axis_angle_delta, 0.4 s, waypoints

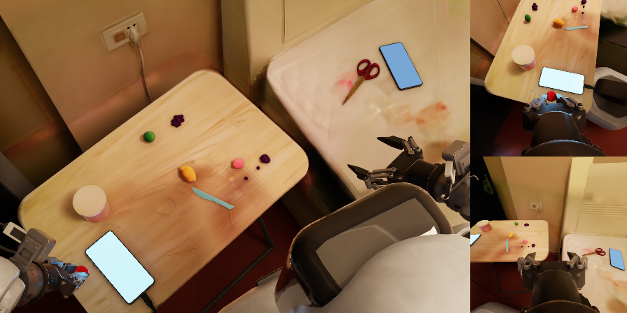R 298 -340 291, 80 20 -57, 25 -97 1, 90. L 373 268 179, 17 -30 -94, -87 -50 0, 23. Camera 24 99 1187, 39 -20 -90, -47 -88 0

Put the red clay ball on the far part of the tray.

left position: 0.2 -0.1 1.4; rotation: 0.04 -0.29 0.96 0.6; gripper: 0.0
